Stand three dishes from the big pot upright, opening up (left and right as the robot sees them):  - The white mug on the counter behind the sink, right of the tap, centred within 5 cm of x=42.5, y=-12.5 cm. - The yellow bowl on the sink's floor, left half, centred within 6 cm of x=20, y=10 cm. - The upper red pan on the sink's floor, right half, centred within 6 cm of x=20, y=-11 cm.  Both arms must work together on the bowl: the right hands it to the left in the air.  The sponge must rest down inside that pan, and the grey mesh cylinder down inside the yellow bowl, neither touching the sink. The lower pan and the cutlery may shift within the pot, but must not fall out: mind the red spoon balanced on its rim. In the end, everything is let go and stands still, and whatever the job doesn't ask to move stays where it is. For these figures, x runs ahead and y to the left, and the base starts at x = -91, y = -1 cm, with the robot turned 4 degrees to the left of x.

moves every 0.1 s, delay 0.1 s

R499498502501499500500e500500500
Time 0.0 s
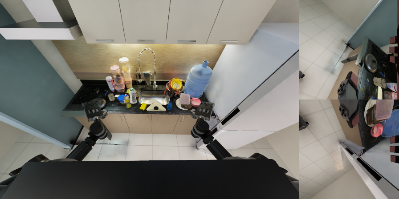C548 R627696379484563576599508515117e626649261 L382692376518562576598494482122e385649258 E500548

R495492508503498501500e500500501
R490483516505496502500e500499503
R484474524508493503500e500499503
R479465529511490504500e501499503
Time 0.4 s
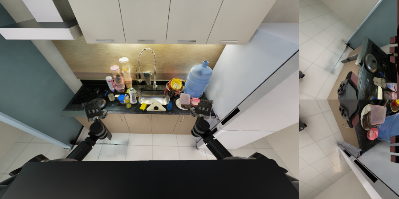C548 R623691384478557579597509521117e626649261 L383692376518562576598494482122e385649258 E500548

R476457532513488504500e501499504
R472449533514487504500e501498506
R467441532515486503500e501498507
R464435529516484503500e500498507
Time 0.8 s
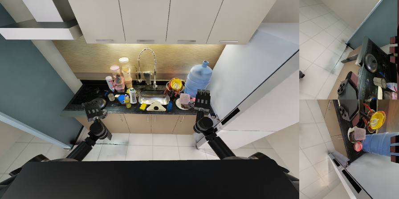C548 R611670398459539583591509541117e627648263 L383692376518562576598494482122e385649258 E500548

R461430524516482503500e501498506
R460427517515481502500e502497507
R459426510515480501500e502497507
R459428502514479499500e502497508
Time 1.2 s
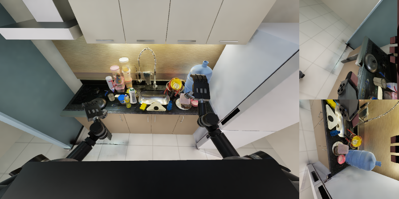C548 R592639407434517573574500567117e627647266 L383692376518562576598494482122e385649258 E500548

R460432494512479497500e502496508
R462437487511480496500e502496508
R465445482509481494500e502496509
R469454478506482493500e502496509
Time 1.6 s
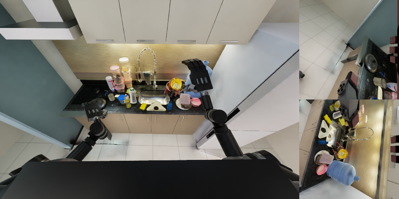C548 R576613404415509553551485585117e628646269 L383692376518562576598494482122e385649258 E500548

R475462475504484491500e502496508
R481470474502485491500e502496508
R487480475500488490500e502496508
R494487476498490489500e503496508
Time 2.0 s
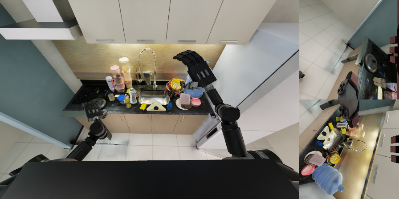C548 R563595392406520527521475594117e629644273 L382692376518562576598494482122e385649258 E500548

R499493477497492489500e503495508
R505498480495495490500e502496507
R510501482494498490500e502496507
R514503484494500491500e502496506
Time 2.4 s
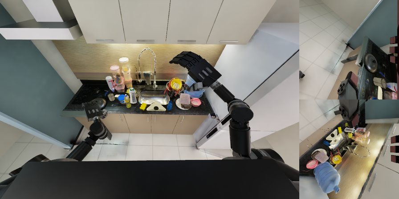C548 R563594382408537514507480598117e630642277 L382692376518562576598494482122e385649258 E500548

R516505485493500492500e502496506
R518505487493502493500e502496506
R518505489493503495500e502497505
R517505490494503496500e501497504
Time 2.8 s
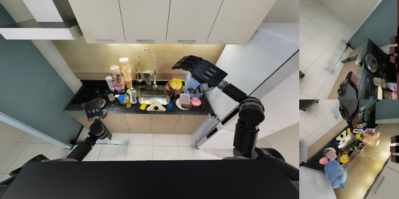C548 R571597375414549510506490599117e631640279 L382692376518562576598494482122e385649258 E500548

R516504492495503496500e501498504
R512503494496503497500e501498504
R509502496497502499500e501499502
R505501498e500499501
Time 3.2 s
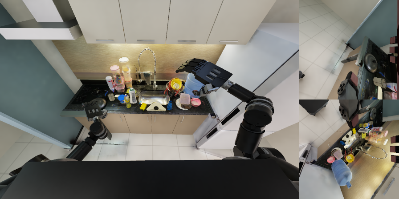C548 R577599372417554510510498599117e631639281 L382692376518562576598494482122e385649258 E500548

Re500500501
hold
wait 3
L507493498500502499495
L514487496500503498495
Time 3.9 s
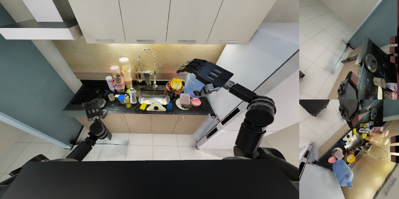C548 R578599372417554510511498599117e631639281 L383692376518562576598494481119e385649258 E500548

L516486495501503498500
L516486495501504498500
L523480493501505497500
L530473491501507496500
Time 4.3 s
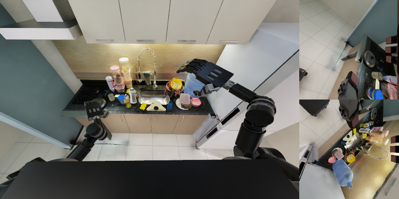C548 R578599372417554510511498599117e631639281 L391685374525561575597491475118e385650254 E500548

L540465489501509495500
L547458487502510494500
L549457487502511493500
L549457486502511493500
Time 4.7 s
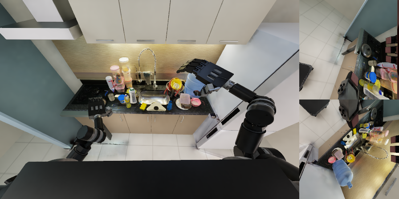C548 R578599372417554510511498599117e631639281 L409668369540557572591485462117e386651251 E500548

L549456486502511493500
L549456487502511494500
L549456488502511494500
L549456487502511493500
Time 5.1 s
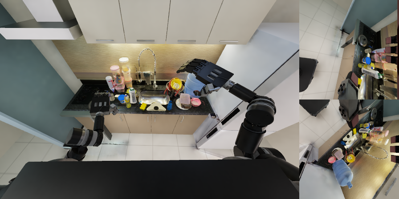C548 R578599372417554510511498599117e631639281 L431649363557551565581478446117e391651252 E500549

L549455487502511493500
L550455487502511494500
L550455487502511494500
L550455487502511493500e522488533
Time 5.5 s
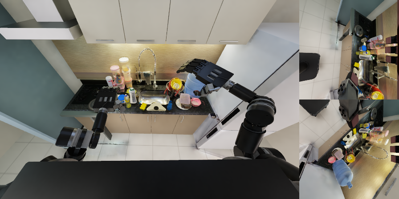C548 R578599372417554510511498599117e631639281 L453630358571544555569473433117e400648259 E500549

L550455488502511493500e521484538
L549453488503511494500
L547455488502510494500
L546458488501510494500e523475538
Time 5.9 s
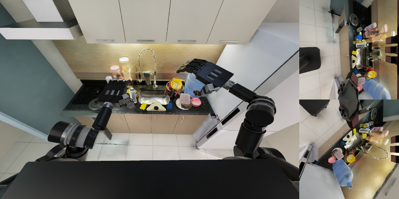C548 R578599372417554510511498599117e631639281 L474611352583535543554469422117e411642273 E500549

L532471491501507496500e507477538
L516481497503504499500
L513487497501503499500
L513488497500503498500e500485521
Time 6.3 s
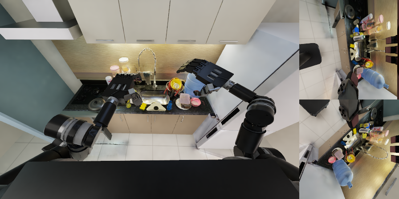C548 R578599372417554510511498599117e631639281 L487600349589530535544468416117e416635284 E500549

L514488496501503498500e497483526
L512487497502503500500
L507493498
L501498500
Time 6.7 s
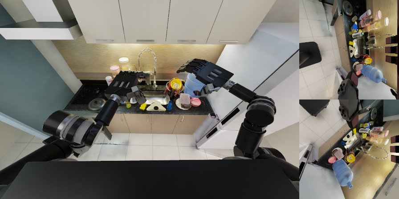C548 R578599372417554510511498599117e631639281 L492595347591528532540468414117e417630291 E500549

hold
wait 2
R500507500e499507500 L500507500e501507500
R500514500e499514500 L500514500e501514500
R500517499e500519505 L500517500e503518502
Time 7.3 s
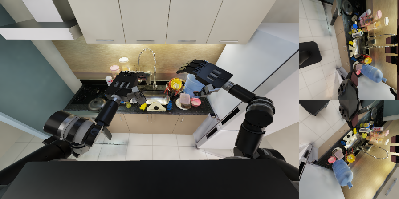C548 R578601372417555510511498599117e631641280 L492596348591528532540468414117e417631290 E500549

R500518500e500521505 L500518500e503520502
R500518500e500519503 L500518500e501519501
R500518500e500517501 L500518500e500518500
R500517500e500518505 L500517500e503518502
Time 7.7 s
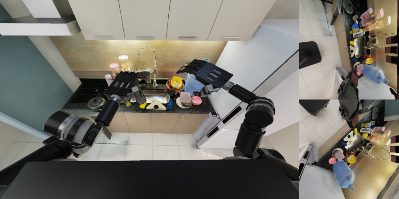C548 R572606369417554511512498599117e623645276 L486601346591528530538468414117e410636290 E500549

R500518500e500520505 L501518500e503519503
R500518500e500518502 L500518500e501518501
R500517500e501519506 L499517500e503519503
R500518500e501520506 L500518500e504520503
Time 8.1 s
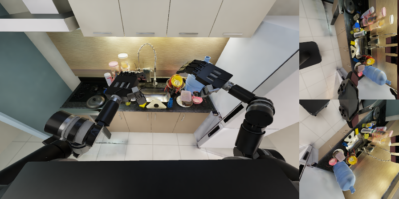C548 R575604370417554510511499599117e628643277 L489600345591528532540467414117e413634288 E500549

R500518500e500519503 L500517500e502519501
R500517500e500519507 L500517500e504519503
R500518500e500521507 L501518499e504520504
R500518500e500519504 L500518500e502519502
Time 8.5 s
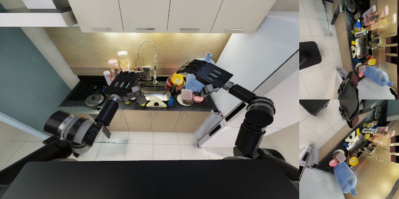C548 R572609369417554509510499600117e626649278 L486604344590528532541467415117e412639287 E500549

R500517500e500518502 L500517500e500518500
R500517500e501518505 L499517500e503518502
R500518501e501520505 L500518500e503520502
R500518500e500518502 L501518500e501519501
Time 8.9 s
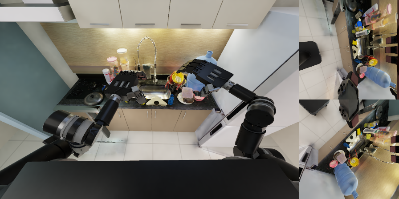C548 R573604372417554510511498599117e626644280 L487600347591528532540468414118e412635290 E500549

R500517499e500519506 L500517500e503518503
R500518500e500520506 L500518500e503520503
R500518500e500519503 L500518500e501519501
R500517500e501519507 L499517500e504519503
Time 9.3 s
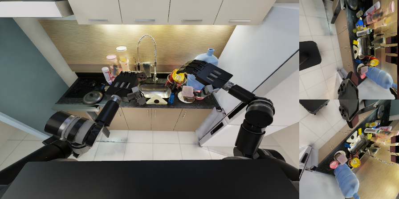C549 R574608372417554509510498599117e628648280 L489604348591528532540468414118e413638290 E500549

R500518501e501521507 L500518500e504520503
R500518500e500519504 L501518499e502519502
R500518500e500518501 L500518499e501518500
R500517500e500518505 L499517500e503518502
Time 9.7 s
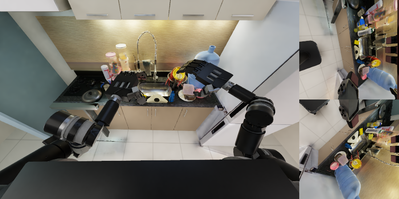C548 R568605373417554510511498599117e621645281 L482601350591528531539468414118e407635293 E500549

R500518500e500520505 L500518500e503519503
R500517500e500518502 L501517500e501518501
R500517500e501519506 L500517500e504519503
R500518500e501521506 L500518500e503520503
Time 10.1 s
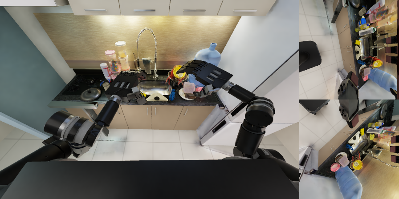C548 R574605371417554510511499599117e627645279 L488601347591528531540468414118e413635290 E500549

R500518500e500519503 L500518500e502519501
R500518500e500517501 L500517500e500518500
R500517500e500518505 L500517500e503518502
R500518500e500520505 L500518500e502520502
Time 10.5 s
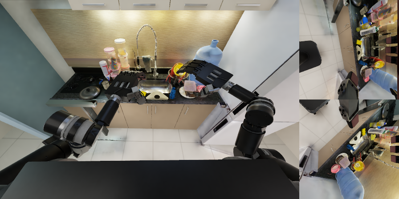C549 R573605372417554510511499599117e626645279 L487601348591528531540467414118e412635291 E500549

R500518500e500518502 L500518500e501518501
R500517500e500519506 L500517500e503518503
R500518500e500520506 L500518500e503520502
R500518500e501519503 L500518500e501519501
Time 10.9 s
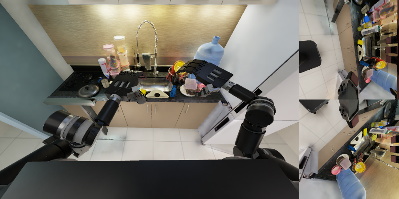C548 R570606372417555510511498599117e623645280 L484601348591528531539468414118e409636291 E500549

R500517500e501519507 L500517500e504519503
R500518500e500521507 L500518500e504520503
R500518500e500519504 L500518500e502519502
R500517500e500517501 L500517500e501518500
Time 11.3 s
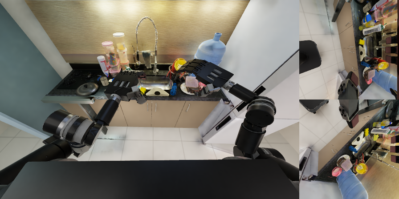C548 R571606370417554510511498599117e624646279 L486601346591528532540468414118e411636289 E500549

R500517500e500518505 L500517499e503518502
R500518501e500520505 L501518499e502519502
R500518500e500518502 L500518500e501518501
R500511499e501513505 L499511500e503513503
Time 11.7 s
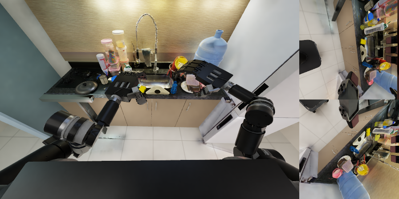C548 R569605374417554509510498599117e623644282 L484601349591528532540468414118e409635291 E500549

R500506500e501508506 L500506500e503508503
R500503500e500505506 L500503500e503505502
R500503500e500505506 L500503500e504505503
R500503500e501506507 L500503500e504505504
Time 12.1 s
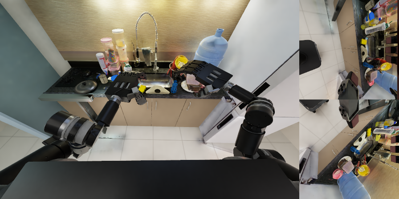C548 R573605370417554511512498599117e624645277 L487601347591528530539468414118e410635290 E500549

R500503500e501506508 L500503500e505506504
R500503501e500505503 L501503500e502505501
R500502500e500502502 L500503500e500503500
R500503500e500503502 L500503500e500503501
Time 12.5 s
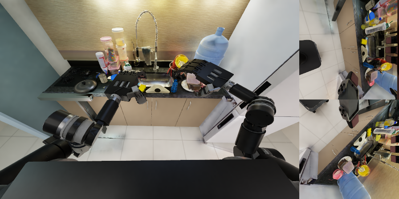C549 R571604371417554512513498599117e621644278 L485600349592528529538468413118e408634294 E500549

R500503500e500504503 L500503500e501504501
R500503500e500504504 L500503500e502504501
R500503500e500505504 L500503500e502504502
R500503500e501505505 L500503500e503505503
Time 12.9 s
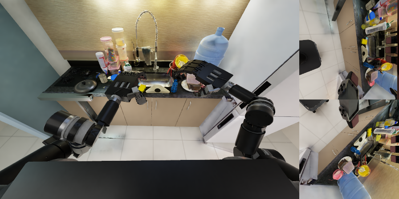C549 R571605371417554512513498599117e621645278 L485601349592528529537468413118e408635294 E500549

R500503500e501506506 L500503500e504505503
R500502500e500505507 L499502500e504505504
Re500503503 Le501503501
Re500500501 Le500500500
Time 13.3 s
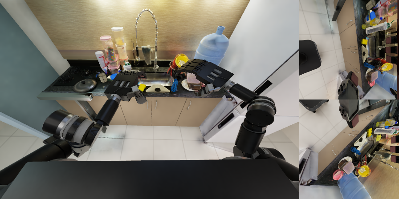C548 R573602370417554510511498599117e626642279 L487598346591528531540467414118e413632289 E500549

Re500500500 Le500500500
Re500500500 Le500500500
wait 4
B505500500
B510500500
B515500500
B519500500
B521500500
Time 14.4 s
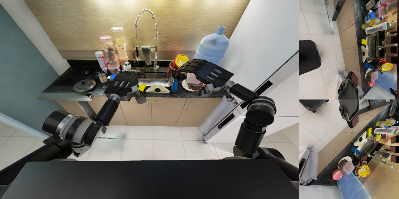C548 R573602370417554510511498599117e626642279 L487598346591528531540467414117e413632290 E500549

B521500499
B522500499
B522500499
B522500500
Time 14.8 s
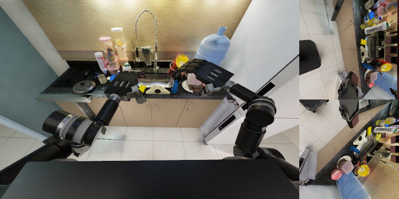C548 R570602372417554510511498599117e622642281 L484598348591528531540467414117e409633292 E500549

B522499500
B522499500
B522499500
B522499500
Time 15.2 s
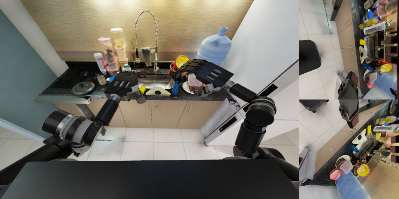C548 R575603371417554510511498599117e628643280 L489598348591528531540467414117e414633291 E500549

B522499500
B522499499
B522499499
B522499499
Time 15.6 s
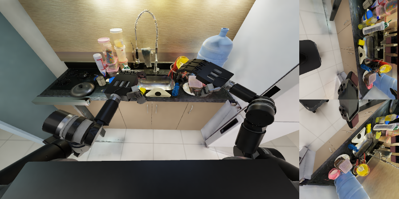C548 R574602370417554510511498599117e627642279 L488598346591528532540468414117e413632290 E500549

B522499500
B522499500
B522499500
B522499500
